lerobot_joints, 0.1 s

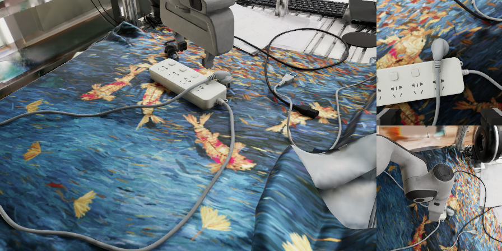R joints -2 29 1 -120 -1 148 68, 583 -6 120, 0 1 -100, -40 -92 0, 78. Camera 87 -327 427, 63 44 -65, 54 -84 -5
{"j1.pos": -2.1, "j2.pos": 28.8, "j3.pos": 1.4, "j4.pos": -119.8, "j5.pos": -0.7, "j6.pos": 148.4, "j7.pos": 68.4, "grip.pos": 100}

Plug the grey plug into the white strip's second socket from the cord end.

{"j1.pos": -2.0, "j2.pos": 30.0, "j3.pos": 1.2, "j4.pos": -118.7, "j5.pos": -0.8, "j6.pos": 148.5, "j7.pos": 68.5, "grip.pos": 100}
